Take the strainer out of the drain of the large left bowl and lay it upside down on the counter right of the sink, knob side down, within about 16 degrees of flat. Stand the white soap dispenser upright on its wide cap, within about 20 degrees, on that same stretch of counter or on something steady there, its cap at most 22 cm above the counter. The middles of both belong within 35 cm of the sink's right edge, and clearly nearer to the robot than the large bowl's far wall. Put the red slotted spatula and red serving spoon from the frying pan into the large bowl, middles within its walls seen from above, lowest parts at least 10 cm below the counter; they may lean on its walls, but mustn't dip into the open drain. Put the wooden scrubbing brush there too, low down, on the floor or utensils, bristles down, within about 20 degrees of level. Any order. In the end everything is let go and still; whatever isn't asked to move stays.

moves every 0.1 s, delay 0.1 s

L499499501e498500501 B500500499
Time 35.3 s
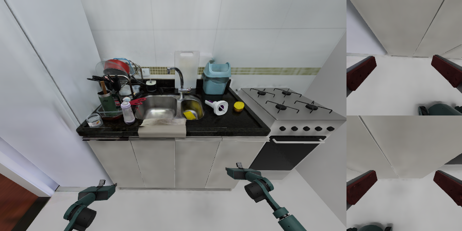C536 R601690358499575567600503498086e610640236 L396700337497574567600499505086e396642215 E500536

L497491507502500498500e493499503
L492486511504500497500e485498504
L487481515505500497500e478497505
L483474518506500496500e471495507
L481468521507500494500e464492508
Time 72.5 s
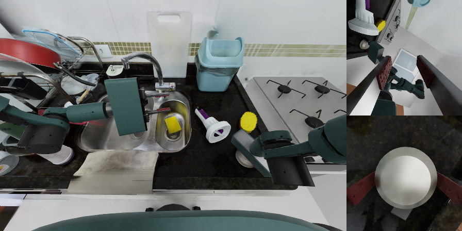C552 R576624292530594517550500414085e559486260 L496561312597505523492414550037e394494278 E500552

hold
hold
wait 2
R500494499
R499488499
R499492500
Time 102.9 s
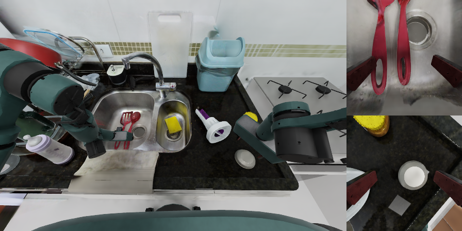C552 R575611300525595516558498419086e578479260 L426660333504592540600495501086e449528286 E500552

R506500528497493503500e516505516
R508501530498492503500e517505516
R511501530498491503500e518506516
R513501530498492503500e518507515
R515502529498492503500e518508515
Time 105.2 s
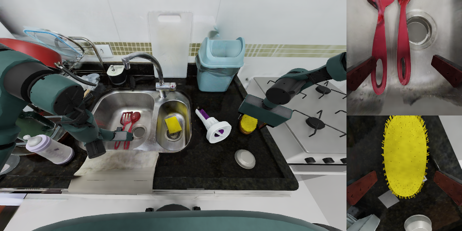C552 R591617332512598517582500443086e593488278 L426660333504592540600495501086e449528286 E500552

R502512502
R502512502
R501512502
R501508501
R501505501
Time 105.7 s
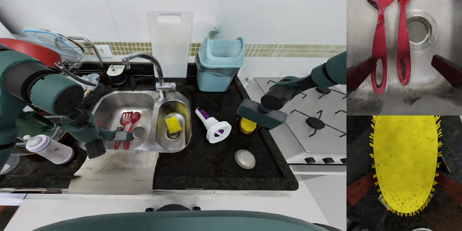C552 R592623333512598517582500443086e592491282 L426660333504592540600495501086e449528286 E500552

R500502501500500500460
R500501500500500500460
R500500500500500500460
R500500500500500500460
R500500500500500500460
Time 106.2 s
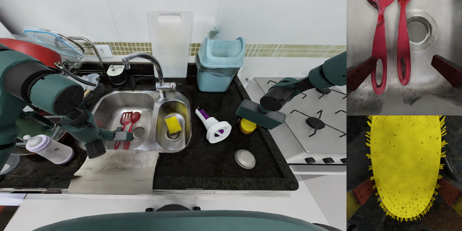C552 R592624333512598517582500443071e592492283 L426660333504592540600495501086e449528286 E500552

R500494500
R500488500
R500486500
R500486500
R500486501
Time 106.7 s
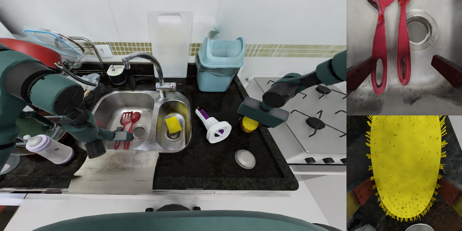C552 R592620333513598517582499443071e593490281 L426660333504592540600495501086e449528286 E500552

R500486501
R500486500
R500486500
R500492500
hold
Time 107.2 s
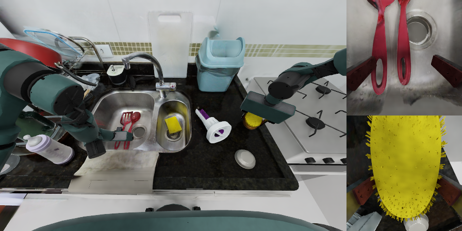C552 R593613333513598517582499443071e596486277 L426660333504592540600495501086e449528286 E500552

hold
hold
R499500502e502501501
R496500505502500501490e500500500
R492500509504500503490e497499499
R488499513507500504490e494499499
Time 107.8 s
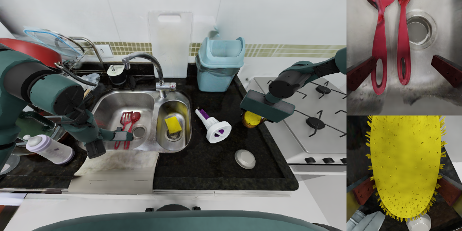C552 R591612335511598519582502443071e596486276 L426660333504592540600495501086e449528286 E500552

R484498515509501504490e492499499
R479497518509500505490e491500499
R474496520510500507490e489500499
R470494520512500509490e488499498
R466492520512499511490e487499497
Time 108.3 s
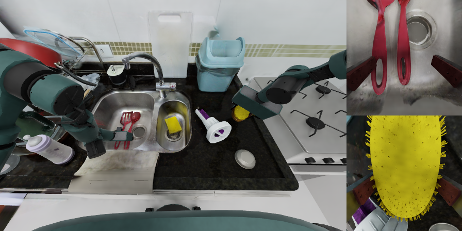C552 R579611344500593536580522444071e591486276 L426660333504592540600495501086e449528286 E500552

R461490518512499513490e486500498
R457488516511499514490e485500497
R453485512510498515490e485500497
R450483507510497517490e483500496
R448481501508495518490e483501495
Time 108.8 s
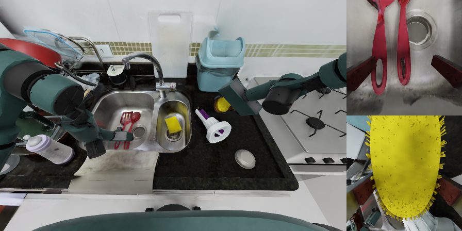C552 R556604352474580554570554454071e583486274 L426660333504592540600495501086e449528286 E500552

R448479497506495520490e483501495
R448478491505494520490e482501495
R448476485503493521490e482502495
R449475480501492521490e483502495
R453475475499492520490e484502494
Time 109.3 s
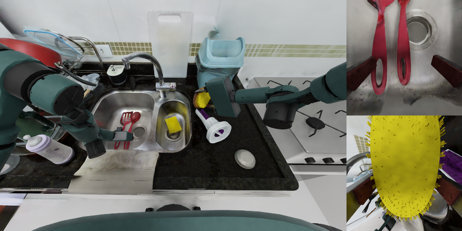C552 R527592347440558555547581465071e574486271 L426660333504592540600495501086e449528286 E500552

R457474471498492520490e484502494
R461474468496491519490e484503494
R465475467495491518490e485503494
R470476466495491517490e486503495
R475477466493491516490e487503495
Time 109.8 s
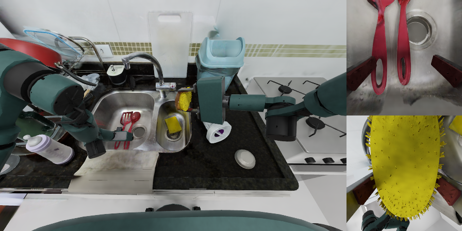C552 R505577330415534540520591463071e566488268 L426660333504592540600495501086e449528286 E500552

R479478468493492514490e489503495
R483480471494492512490e490502496
R487483474494493511490e491503497
R490486477494494509490e492502497
R493488482495495507490e494502497
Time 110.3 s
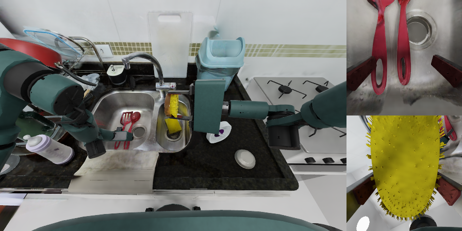C552 R496566313404516523504588453071e560489265 L426660333504592540600495501086e449528286 E500552

R496491488497497505490e496501498
R498496493499498502490e498500499
R499499497e499500499
hold
hold
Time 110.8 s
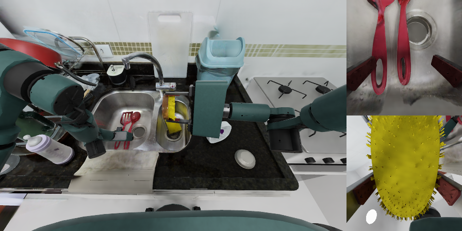C552 R494563309402512518501586450071e559489264 L426660333504592540600495501086e449528286 E500552

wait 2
L502499500500499499500e499499500
L508495501500498494500e494494502
L517489502500496488500e487487504
L525482503499493483500e480481505
L533474502498492479500e475476505
L540466501498492475500e470472504
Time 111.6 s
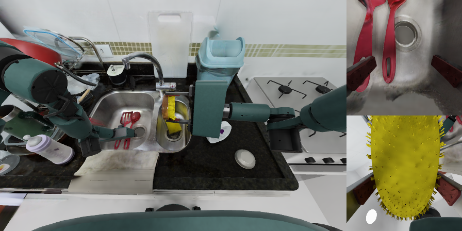C552 R494563309402512518501586450071e559489264 L435654334519590540596475510086e442522288 E500552

L546456500496492471500e465471502
L550446496494492467500e461469500
L551437493493493465500e458470497
L550428489491495465500e457471494
L547421484490498465500e457472490
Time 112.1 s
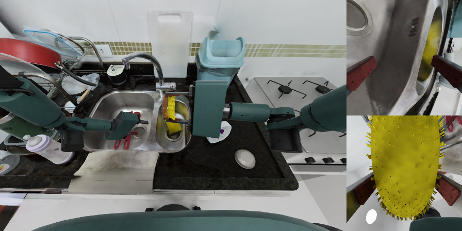C552 R494563309402512518501586450071e559489264 L458630332558572539568431527086e425508288 E500552

L542417480490500466500e457476489
L534417476490503469500e459479487
L526420474490505472500e463482486
L518428474491505475500e468486487
L512441476493506480500e474490489
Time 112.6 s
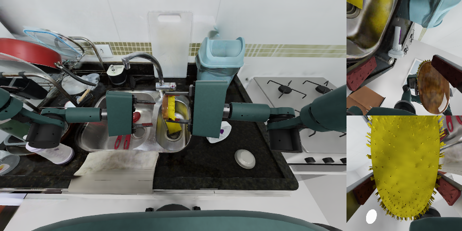C552 R494563309402512518501586450071e559489264 L481583320593527526513411544086e402495281 E500552

L507456482495505486500e481493491
L503475489497503492500e489496494
L500491496499501497500e496498498
hold
hold
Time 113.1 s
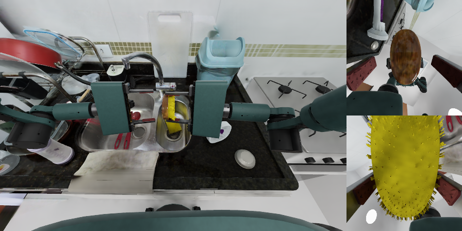C552 R494563309402512518501586450071e559489264 L484567313598510519500413549086e395492277 E500552

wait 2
L506500502
L512499503500501500500
L508500501
L508500502501501500500
L512499503501502500500
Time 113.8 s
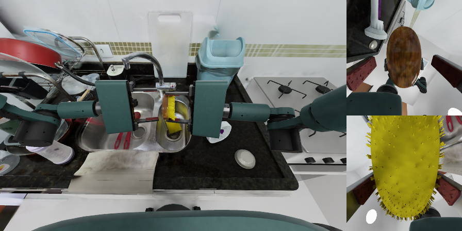C552 R494563309402512518501586450071e559489264 L487566314598510518499413549086e397493278 E500552

L508500502
L507501501
L510501501
L511501501
L511502502
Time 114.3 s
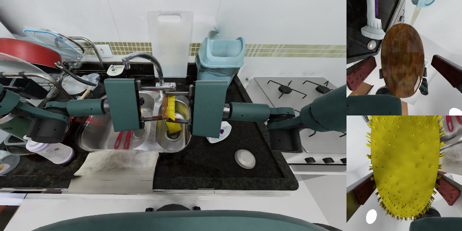C552 R494563309402512518501586450071e559489264 L492566315598510517500413549086e401493279 E500552

L506502501
L506501501
L508501501
L507501501
L504501501
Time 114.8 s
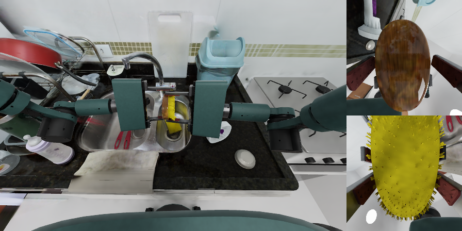C552 R494563309402512518501586450071e559489264 L497567316598510517500413549086e405494279 E500552

L503501500
L502500500500500500460
L501500500500500500460
L500500500500500500460
L500500501500500500460
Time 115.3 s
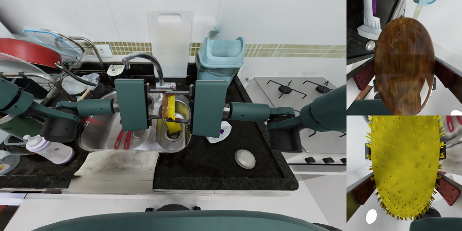C552 R494563309402511518501586450071e559489264 L498567316598510517501413549071e406494279 E500552

L500500501500500500460
hold
R500500500500500500515
R500500500500500500515
R500500500500500500510
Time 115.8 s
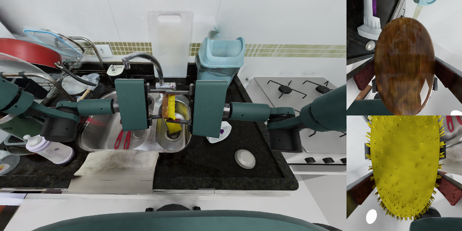C552 R494563309402511518501586450080e559489264 L498567316598510517501413549071e406494279 E500552

hold
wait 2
R504497500 L497498500
R507494500 L494495500
R509493500 L492493500
R510493500 L491492500
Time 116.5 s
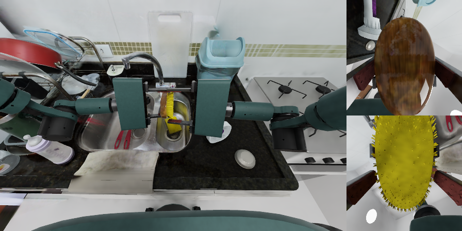C552 R496562308402512518501586450085e560488263 L496566316598510517501413549071e404494279 E500552

R510493500 L491492501
R510493500 L491492501
R505496500 L495496500
R501498501
hold
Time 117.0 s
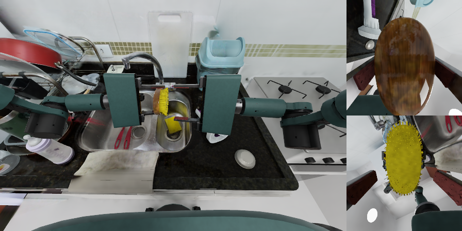C552 R500559309402512518501586450085e562486262 L492563316598510517501413549071e401491277 E500552

hold
hold
L498513506502500505490e506501502
L490545521506502516490e520508509
L476580535510505528490e535517517
L458601541513508537490e544525520
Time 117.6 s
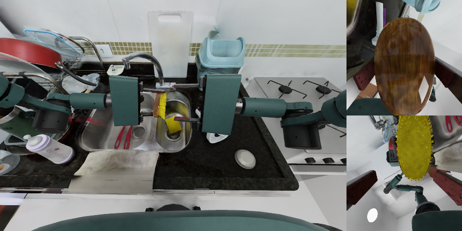C552 R500559309402512518501586449085e562486262 L489576322595526516517411543071e406494279 E500552

L445599539513510539490e544528518
L444579532511510535490e537526514
L461547520507508523490e523517508
L484517507502503509490e509507503
L498503500
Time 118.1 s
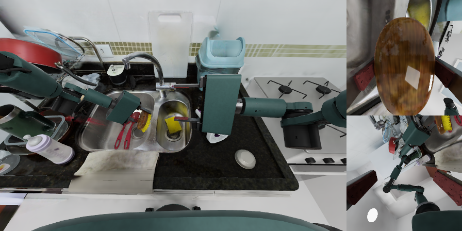C552 R500559309402512518501586449085e562486262 L464615338569572511569431522071e424505287 E500552

hold
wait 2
L493516504501502506490e505508504
L475554513503506520490e521528511
L457590522507511535490e538551516
L452602528511517542490e546567513
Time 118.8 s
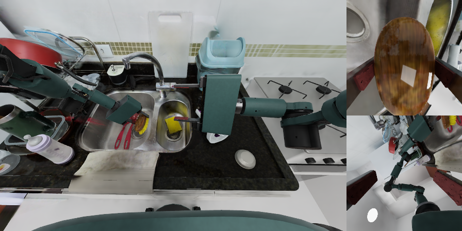C552 R500559309402512518501586449085e562486262 L456631343552585511584447514071e430513289 E500552

L464590530513521540490e546571505
L483567526513521532490e539562496
L498538516508515518490e524539494
L502515504502507506490e509516497
L500503500
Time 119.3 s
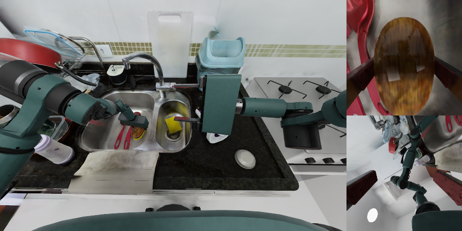C552 R500559309402512518501586449085e562486262 L444666355505598520598499480071e449541291 E500552

hold
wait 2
L500504500
L500507500
L500509499499499501490
L501509499
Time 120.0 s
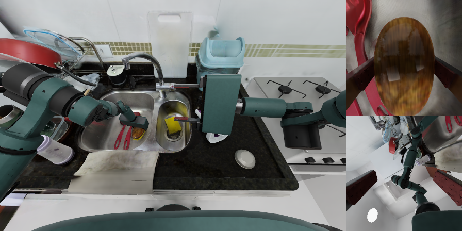C552 R500559309402512518501586449085e562486262 L444668356504598520598500480071e449544291 E500552

L501508499
L500508499498500500490
L500509500
L500509499
L500505499499500501514
